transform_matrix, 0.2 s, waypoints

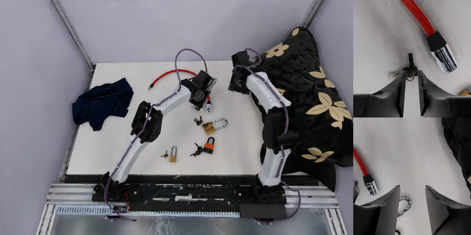R 453 -244 151, 52 -19 -83, -32 -95 1, 41. L 451 -65 33, 40 -28 -87, -58 -82 -1, 18. Camera -163 2 965, 50 5 -87, 2 -100 -4
right matrix: 0.791 -0.322 0.521 0.453 -0.262 -0.947 -0.189 -0.244 0.554 0.013 -0.833 0.151; gripper: 0.041
left matrix: 0.711 -0.579 0.400 0.451 -0.507 -0.816 -0.278 -0.065 0.487 -0.005 -0.873 0.033; gripper: 0.018

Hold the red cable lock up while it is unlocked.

right gripper: 0.042
left matrix: 0.684 -0.577 0.446 0.445 -0.485 -0.817 -0.312 -0.065 0.544 -0.003 -0.839 0.115
